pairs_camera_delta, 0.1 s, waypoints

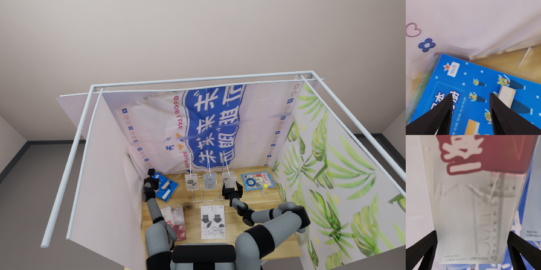R 172 304 1178, -7 -54 84, -99 10 -2, 75. L -337 323 1361, 14 -13 98, 99 10 -13, 38. Camera 1316, -3 -68 -74

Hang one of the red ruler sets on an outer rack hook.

R: position x=-3 y=-2 z=+6 rotation rx=-0.7 ry=-0.8 rz=+0.0 grip=-5 | L: position x=+0 y=+0 z=+0 rotation rx=-0.1 ry=+0.0 rz=+0.2 grip=+1
